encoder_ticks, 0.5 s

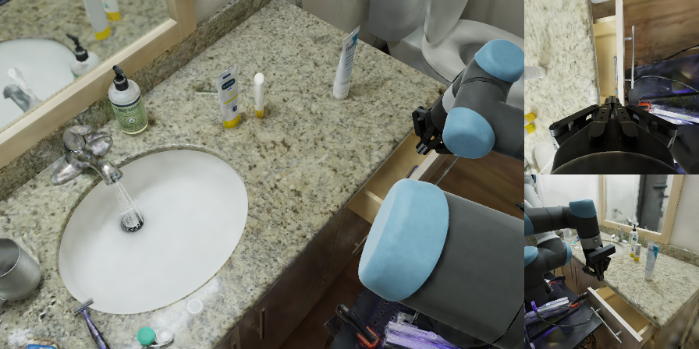R joints -264 -121 146 -119 -79 18, 209 -229 74, 20 -4 -98, -96 19 -21, 1. Camera 144 503 921, 31 -48 -82, -84 -54 0
-953,670,3714,695,1153,2251,1

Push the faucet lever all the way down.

-707,849,3484,728,1118,2206,0
